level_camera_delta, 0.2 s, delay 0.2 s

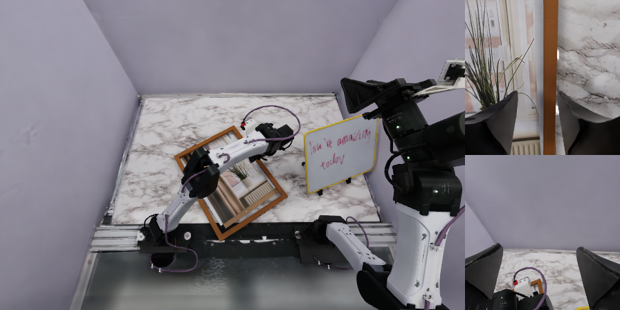R 288 308 361, -27 -26 93, 89 31 35, 87. L 91 753 440, -28 79 55, 84 -8 53, 47. Camera 853, 0 87 49, 100 0 0

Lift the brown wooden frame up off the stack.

R500500500 L513514503501500499499
